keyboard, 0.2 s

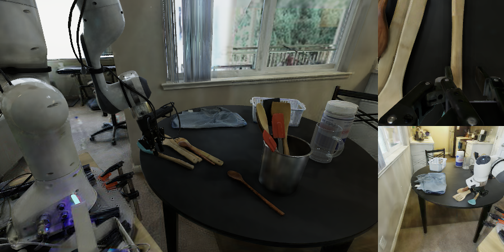R -140 447 673, 32 93 -20, -52 -1 -85, 35. Camera 477, -1 44 90, 100 2 0

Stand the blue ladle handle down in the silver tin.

> d1 f2
